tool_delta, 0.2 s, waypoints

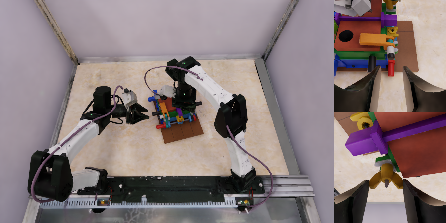R 85 805 484, 1 100 -6, 10 6 99, 49. L -116 766 428, 94 25 23, 25 -6 -97, 32. Camera 945, -3 87 49, 100 3 0

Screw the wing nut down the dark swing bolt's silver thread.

R498504500499500526458 L500500500500500500501
